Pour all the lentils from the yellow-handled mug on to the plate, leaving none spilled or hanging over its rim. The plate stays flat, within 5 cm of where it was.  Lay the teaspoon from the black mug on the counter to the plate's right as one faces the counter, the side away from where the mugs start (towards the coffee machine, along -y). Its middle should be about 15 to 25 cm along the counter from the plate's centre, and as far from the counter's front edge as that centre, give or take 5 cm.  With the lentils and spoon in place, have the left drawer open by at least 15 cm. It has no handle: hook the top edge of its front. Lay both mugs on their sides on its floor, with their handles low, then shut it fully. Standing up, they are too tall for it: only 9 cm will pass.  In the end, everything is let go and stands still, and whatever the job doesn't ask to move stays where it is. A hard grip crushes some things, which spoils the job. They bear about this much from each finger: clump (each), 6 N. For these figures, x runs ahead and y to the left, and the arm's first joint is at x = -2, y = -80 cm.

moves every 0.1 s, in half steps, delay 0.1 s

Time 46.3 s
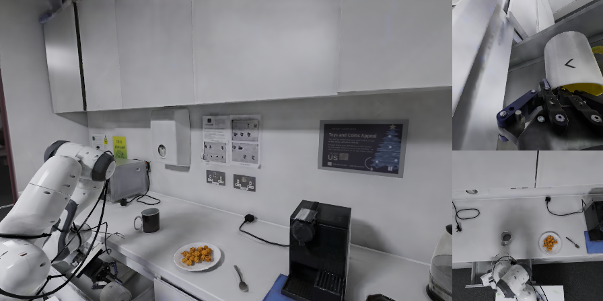C508 R380676469583554487455552428010e368533443

R499500496
R502500494
R502498494
R501498496
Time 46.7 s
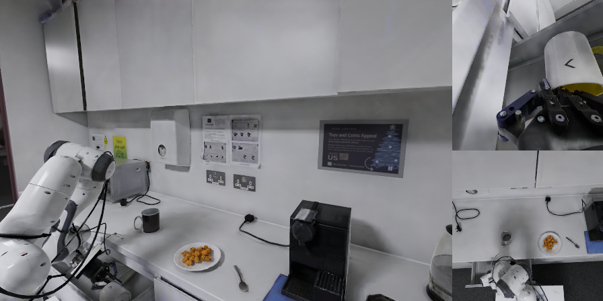C508 R380676469584553488455554428010e368533444

hold
hold
hold
hold
R502498501501500503520
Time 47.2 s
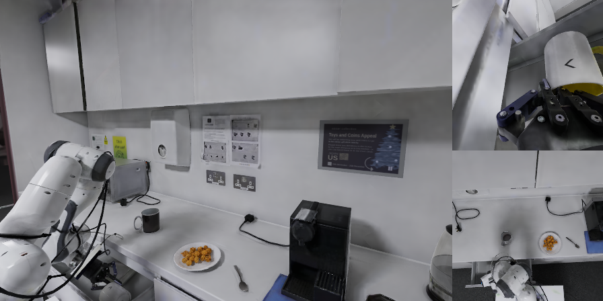C508 R380676469584553488456553428010e368533444

R502496501501500503520
R502498501501500503519
R500500500499500502510
R481496506
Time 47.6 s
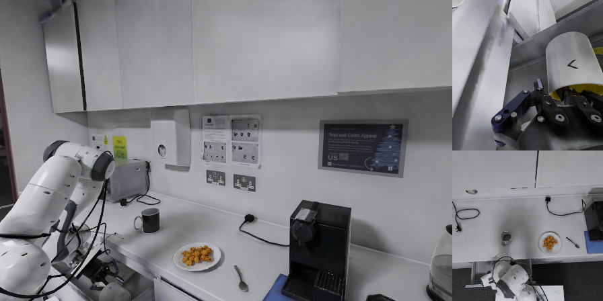C508 R380675469584553488456554428029e368533443

R462492512
R449476519
R442460522
R448422522
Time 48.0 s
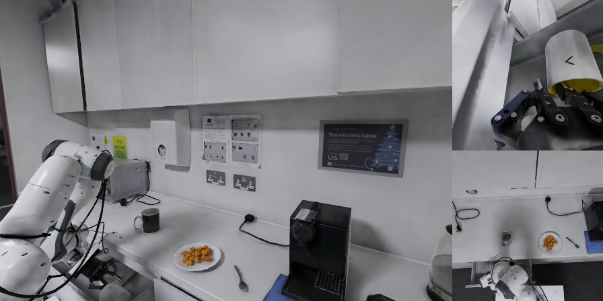C508 R378675470584554489456554428030e367532443

R457390521
R468354521
R475328517
R491324520501500509506
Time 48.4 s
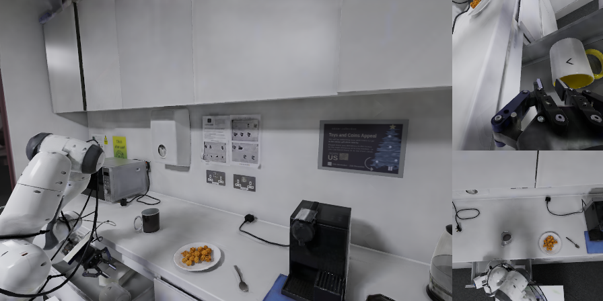C508 R370660474583554488455554429030e360524433

R503330522503498516506
R519358544510496537500
R533378564516494552500
R547392586522494567500
